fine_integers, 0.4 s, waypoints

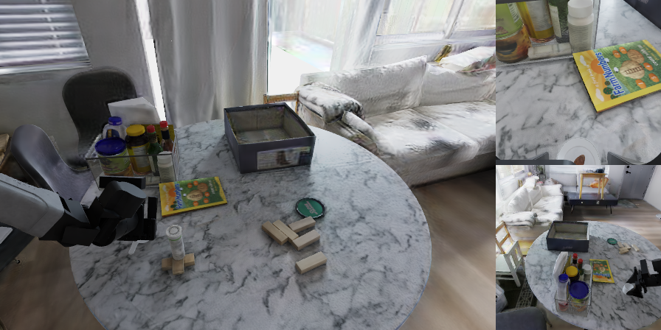R 388 -12 34, 68 47 -55, 56 -83 -2, 69. Camera 148 -518 583, 67 47 -58, 58 -81 1
38770,-1205,3443,-24313,-7256,-12909,6933

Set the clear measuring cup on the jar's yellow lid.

38944,-1223,3582,-24327,-7226,-12902,7024
